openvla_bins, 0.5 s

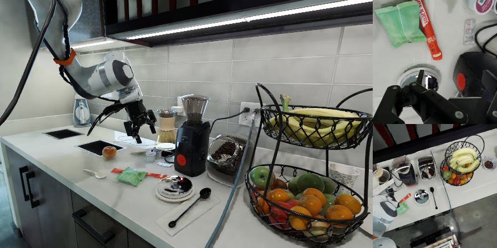R -163 60 762, 30 91 28, 49 -40 77, 88. Camera 402, 3 -97 -22

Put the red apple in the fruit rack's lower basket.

90 126 157 125 111 139 255
